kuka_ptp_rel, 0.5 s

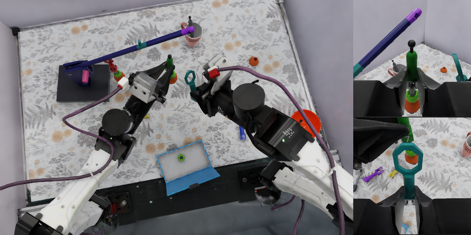R joints 38 67 67 -24 0 9, 288 -72 291, 72 56 -41, 56 -82 -13, 14. L joints -40 83 53 42 5 -2, 357 -10 322, 70 -69 20, -70 -71 0, 14. Camera 116 9 883, 18 -3 -98, -18 -98 0

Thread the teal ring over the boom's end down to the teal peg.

R: PTP_REL {A1 1.48, A2 -3.94, A3 -7.16, A4 16.12, A5 -3.45, A6 -3.69}
R: GRIP(0.0)
L: PTP_REL {A1 -0.02, A2 0.12, A3 -0.03, A4 -0.06, A5 -0.02, A6 0.04}
L: GRIP(0.0)
